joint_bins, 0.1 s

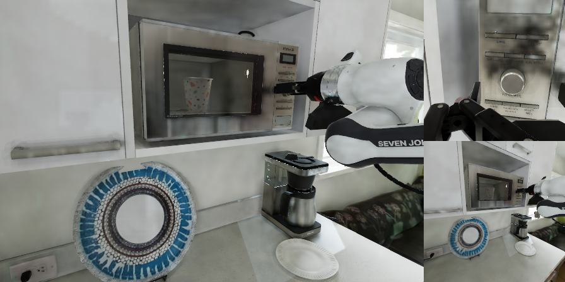R joints -44 -31 38 -125 -3 188 21, 618 32 653, 98 -18 -5, 18 98 -1, 88. Camera 115 595 642, 84 -50 -20, -51 -86 1

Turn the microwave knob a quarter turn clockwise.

151 132 106 126 121 133 124 141
